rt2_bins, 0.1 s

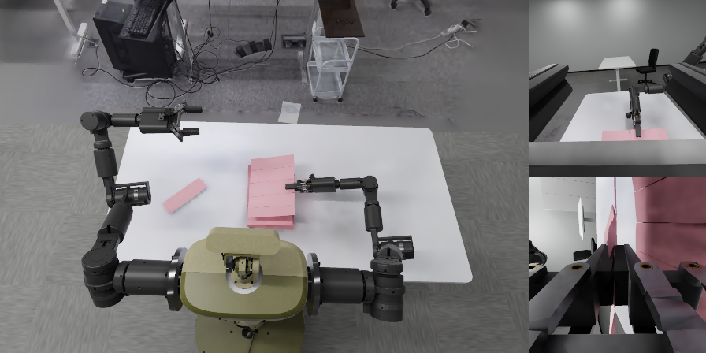R 463 -153 127, 5 95 -32, 6 -33 -94, 1. L 524 188 501, 2 -100 4, -100 -2 -6, 76. Camera -142 -41 1379, 46 0 -89, 4 -100 2

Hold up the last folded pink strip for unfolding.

0 127 128 126 128 130 128 255 128 128 128 128 128 128 0
